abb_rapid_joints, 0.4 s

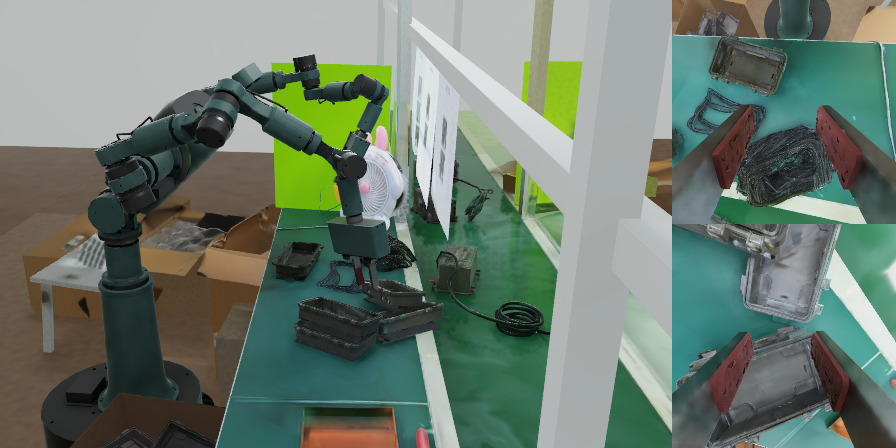R joints 68 68 118 66 -51 47 -26, 539 -380 145, 21 -6 -98, 73 -66 20, 38. L joints 123 -92 -2 43 57 108 117, 424 134 227, -41 -19 -89, -20 97 -11, 38. Camera 618 -1838 814, -10 93 -34, 99 10 0
T_ROB_R: MoveAbsJ [67.8,67.7,117.8,65.5,-51.0,47.1,-26.3], vmax, fine, tool0;
T_ROB_R: g_MoveTo 37.7;
T_ROB_L: MoveAbsJ [122.7,-92.5,-2.5,42.8,57.0,107.5,117.2], vmax, fine, tool0;
T_ROB_L: g_MoveTo 38.5;

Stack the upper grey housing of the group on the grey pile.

T_ROB_R: MoveAbsJ [56.1,78.9,125.7,45.3,-54.4,53.0,-10.1], vmax, fine, tool0;
T_ROB_R: g_MoveTo 37.5;
T_ROB_L: MoveAbsJ [122.9,-92.6,-2.3,43.2,57.1,107.3,117.2], vmax, fine, tool0;
T_ROB_L: g_MoveTo 37.4;
